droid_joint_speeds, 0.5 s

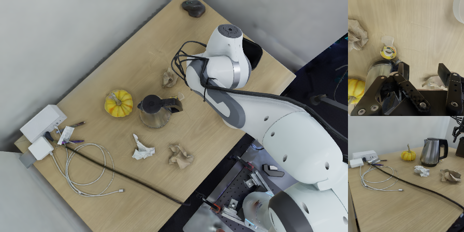R joints 3 11 -28 -117 21 116 -125, 515 -172 165, -3 25 -97, -100 4 4, 66. Camera 397 114 1069, 14 -16 -98, -75 -67 0

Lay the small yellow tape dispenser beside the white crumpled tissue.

[-0.12, 0.37, 0.15, 0.37, 0.17, -0.16, -0.30, 0.25]
